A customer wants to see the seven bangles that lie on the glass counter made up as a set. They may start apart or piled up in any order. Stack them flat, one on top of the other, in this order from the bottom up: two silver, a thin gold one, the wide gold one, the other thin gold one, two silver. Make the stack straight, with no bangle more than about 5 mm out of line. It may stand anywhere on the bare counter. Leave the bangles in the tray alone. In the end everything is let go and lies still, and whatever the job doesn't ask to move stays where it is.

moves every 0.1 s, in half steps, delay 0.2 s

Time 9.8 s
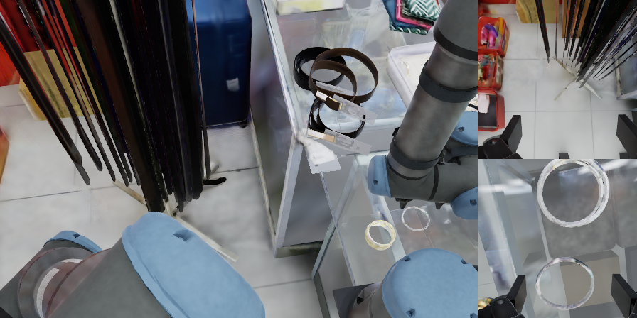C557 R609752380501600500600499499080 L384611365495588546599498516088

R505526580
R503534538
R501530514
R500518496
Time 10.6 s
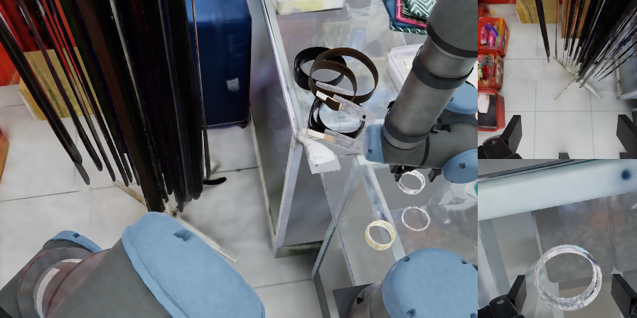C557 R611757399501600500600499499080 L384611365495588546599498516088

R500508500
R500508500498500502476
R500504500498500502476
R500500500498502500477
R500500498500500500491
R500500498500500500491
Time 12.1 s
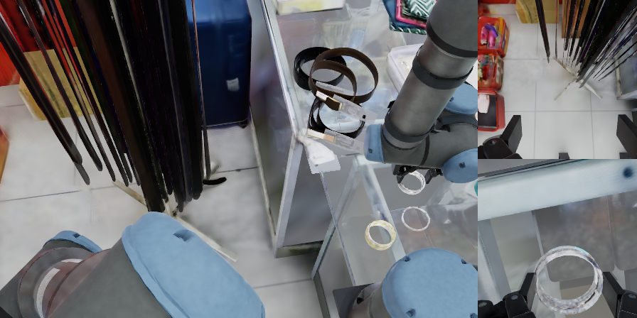C557 R611756399500600499600500498065 L384611365495588546599498516088

R493482416
R492490400
R492500402
R495504418
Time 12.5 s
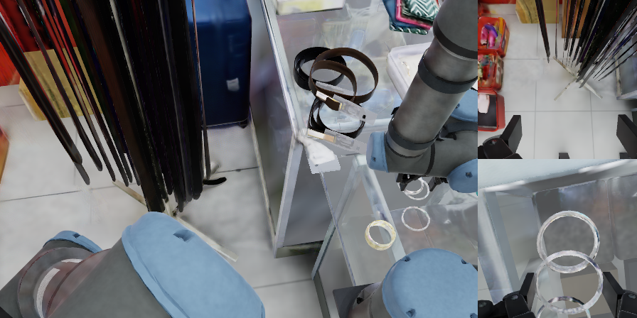C557 R609753386500600499600500498065 L384611365495588546599498516088

R498512450
R499516468
R499512490
R500504496
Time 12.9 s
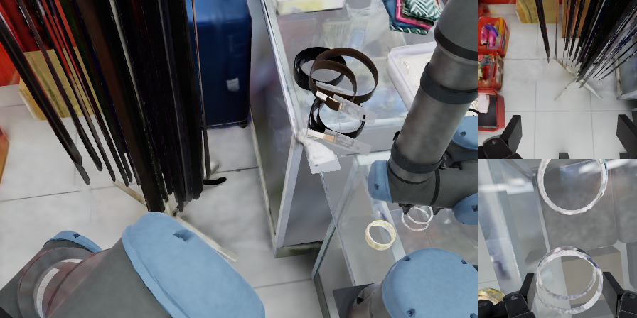C557 R609754375500600500600500498065 L384611365495588546599498516088

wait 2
R502506502
R502514502
R502518502
R500518502
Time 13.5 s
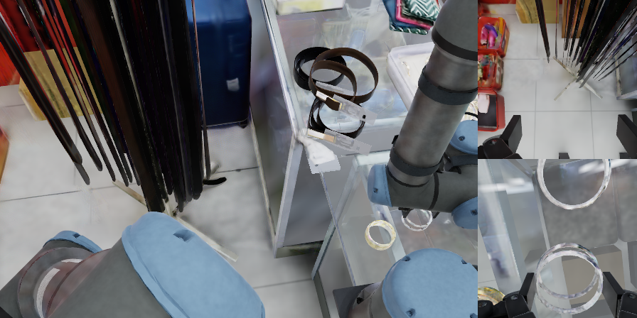C557 R609756374500600499600500498065 L384611365495588546599498516088

R500512502
R500510502
R500504502500500500515
R500504502500500500515
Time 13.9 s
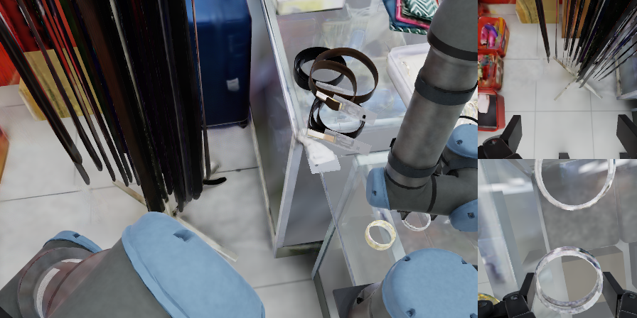C557 R609758374500600499600500498065 L384611365495588546599498516088

R500500502500500500515
R500500502502500500506
hold
hold
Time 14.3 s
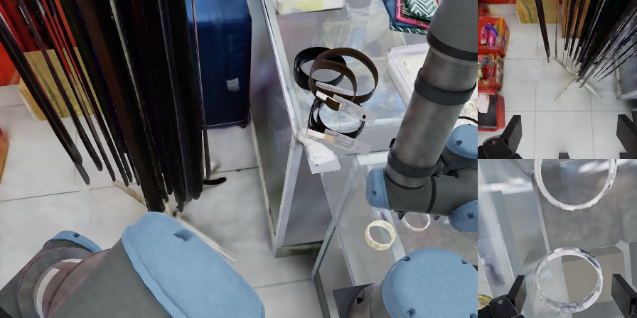C557 R609759374500600499600500498080 L384611365495588546599498516088

hold
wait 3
R500486500
R500472500
R473450486
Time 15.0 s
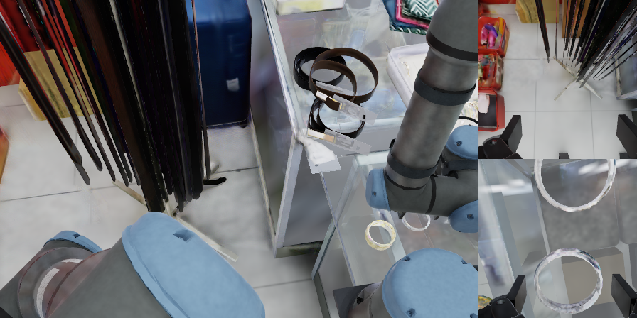C557 R609759374500600500600500498080 L384611365495588546599498516088

R444438473
R408454453
R393478447
R404510450
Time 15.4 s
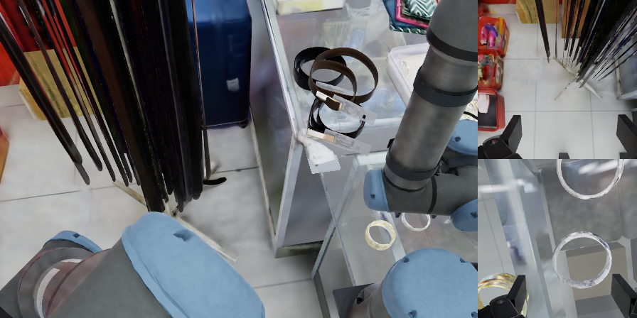C557 R602750370500600500600500498080 L384611365495588546599498516088

R424524460
R462532479
R485528489
R500516500
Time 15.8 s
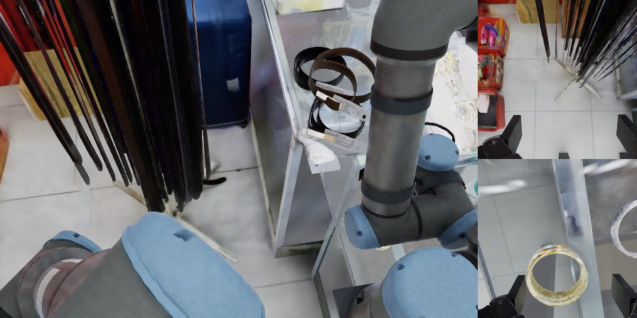C557 R585752362500600500600500498080 L384611365495588546599498516088

R500506500
hold
hold
hold
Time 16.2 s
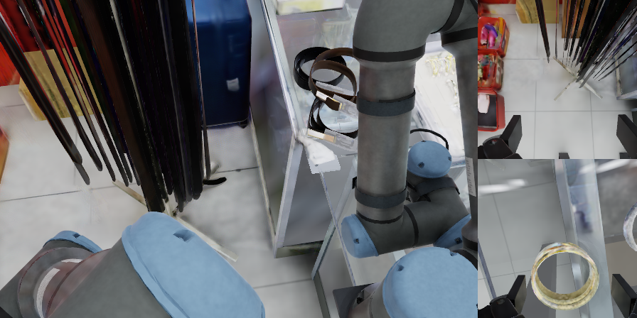C557 R585754362500600500600500498080 L384611365495588546599498516088

R498506500
R494510500
R496508500500500500476
R498502502500500500476
R500500502500500500477
R500500502500500500491
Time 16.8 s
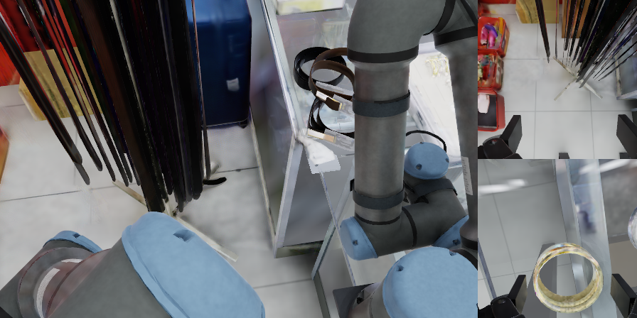C557 R584755361500600500600500498065 L384611365495588546599498516088

R500500502500500500491
R500500502500500500491
R500490502
R500480502
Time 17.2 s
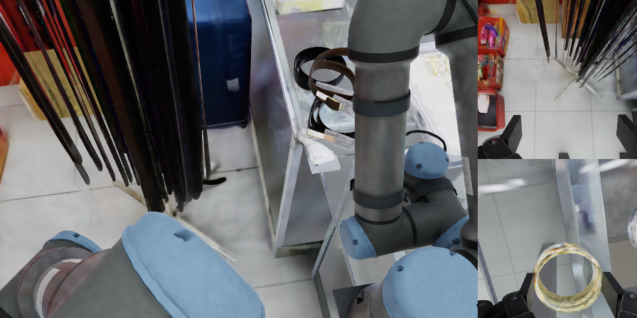C557 R584755362500600500600500498065 L384611365495588546599498516088

R525472514
R550474524
R584482543
R596492550
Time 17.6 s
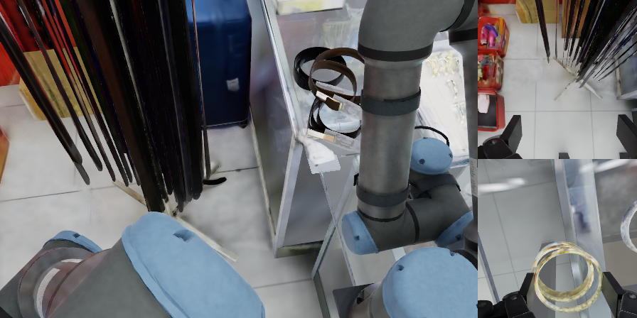C557 R589752364500600500600500498065 L384611365495588546599498516088

R596502548
R582508541
R550514526
R529518516
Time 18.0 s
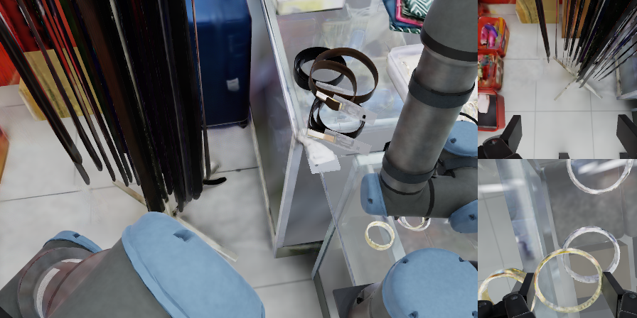C557 R605751372500600500600500498065 L384611365495588546599498516088

R508514501
R504506502
hold
hold
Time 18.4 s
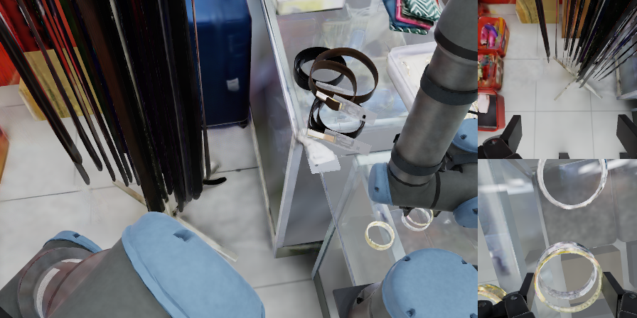C557 R609753374500600500600500498065 L384611365495588546599498516088

hold
R500508498
R500514498
R500518498
R500516500
R500512500
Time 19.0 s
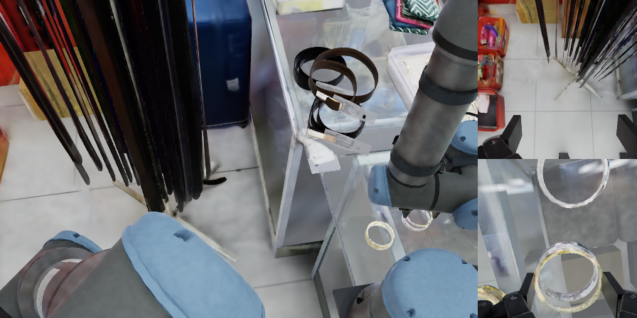C557 R609755373500600500600500498065 L384611365495588546599498516088

R500508502
R500504502500500500515
R500502502500500500515
R500502500500500500515
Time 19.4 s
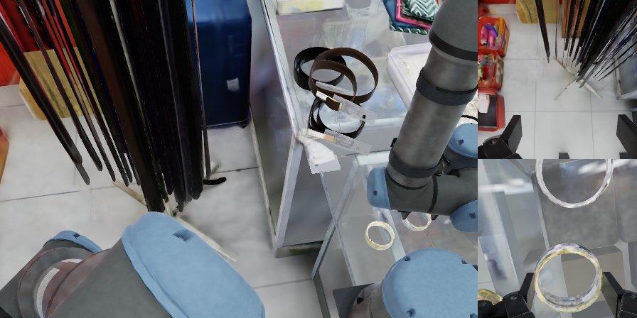C557 R609757373500600500600500498065 L384611365495588546599498516088

R500502500500500500506
hold
hold
hold
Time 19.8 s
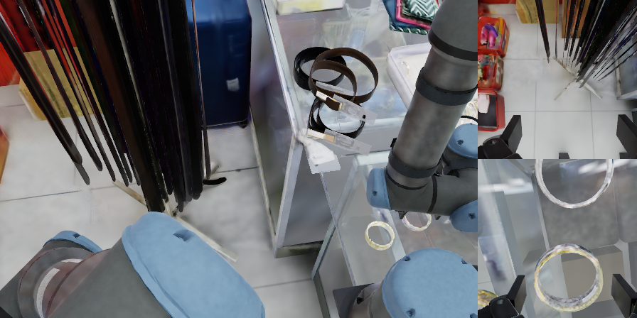C557 R609757373500600500600500498080 L384611365495588546599498516088

R500486500
R498472498
R464462483
R431462468
R398476454
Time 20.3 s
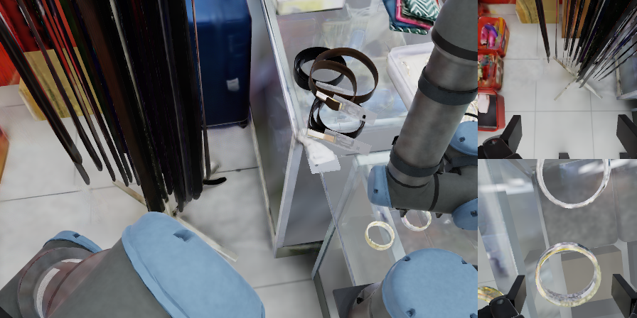C557 R608754373500600500600500498080 L384611365495588546599498516088

R392490451
R406512456
R429526464
R464530481
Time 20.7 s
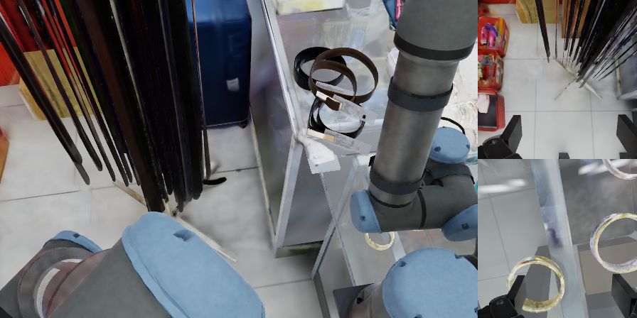C557 R588751364500600500600500498080 L384611365495588546599498516088

R485528489
R500516498
R500508500
hold
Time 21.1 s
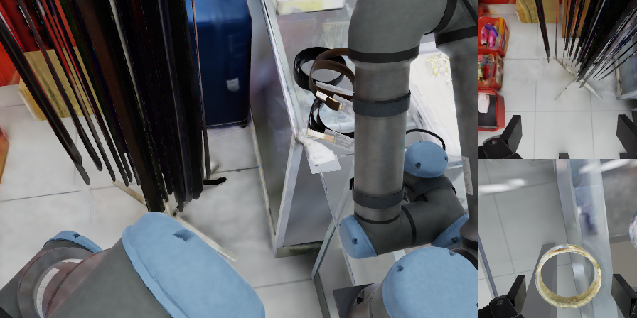C557 R584756362500600500600500498080 L384611365495588546599498516088

hold
R502504500
R502508500
R500506500500500500476
R500502500500500500476
R500498500500500500477
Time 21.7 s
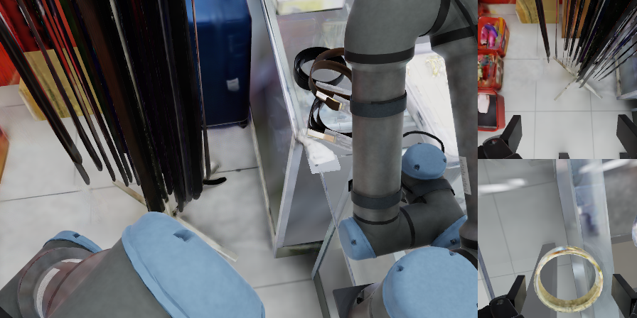C557 R584757362500600500600500498079 L384611365495588546599498516088

R500498500500500500490
R500498500500500500491
R500500500500500500491
hold
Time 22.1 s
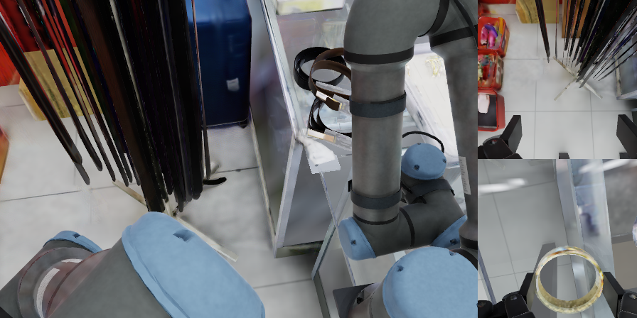C557 R584757362500600500600500498065 L384611365495588546599498516088

R500486502
R500474506
R498470544
R495476583
R493494613
R493508609
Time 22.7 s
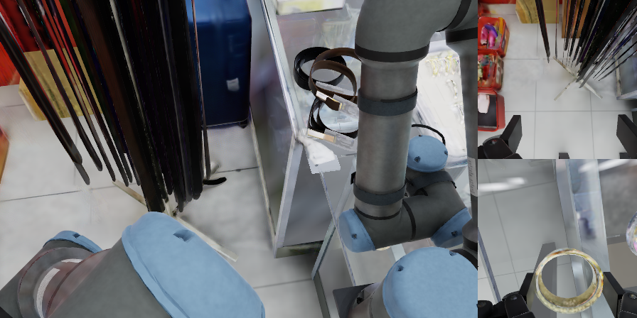C557 R584753366500600499600500498065 L384611365495588546599498516088

R496524573
R497528538
R501522508
R500510504
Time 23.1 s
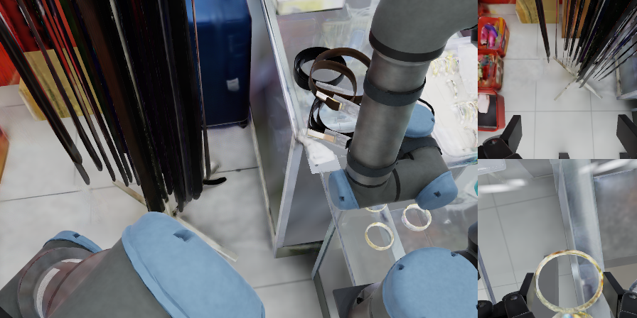C557 R583755383500600500600500498065 L384611365495588546599498516088

hold
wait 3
R500508500
R500516500
R500520500
